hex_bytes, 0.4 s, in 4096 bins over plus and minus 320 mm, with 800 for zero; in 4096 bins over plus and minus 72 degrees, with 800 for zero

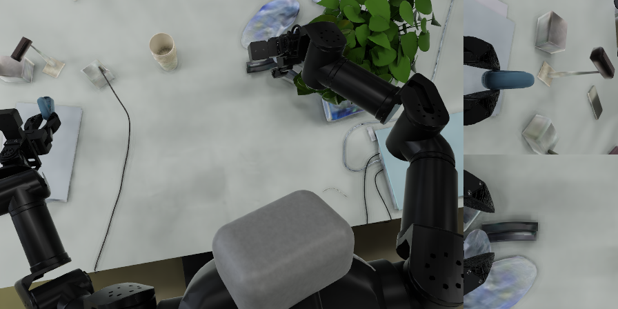R 124 1065 485, -22 95 23, -17 -27 95, 59. L -552 1048 303, -9 66 74, 99 3 10, 28. Camera 1130, 0 98 17, 100 0 0

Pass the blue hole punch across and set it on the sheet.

80080080080080080059F71D74C7EB86F7B876EFFF
